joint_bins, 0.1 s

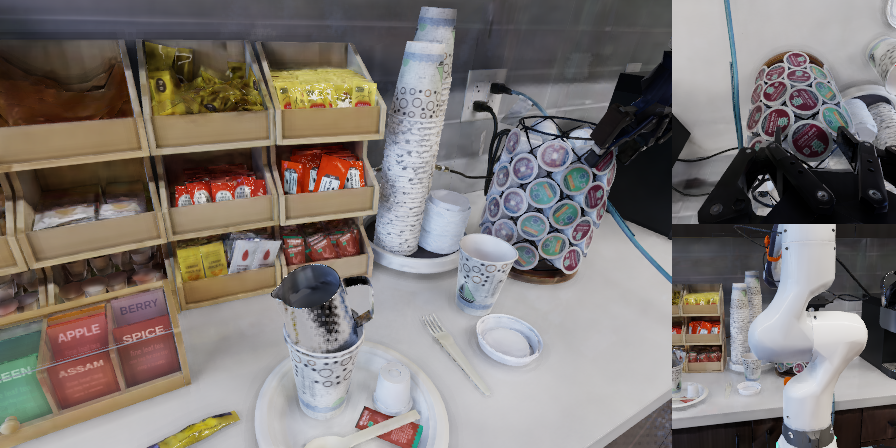R joints -4 2 -8 -132 7 159 -11, 604 -122 242, 40 -4 -92, 12 99 0, 65. Camera 251 529 436, 79 -40 -48, -43 -90 4

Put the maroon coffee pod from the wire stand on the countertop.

128 128 128 128 128 128 128 178
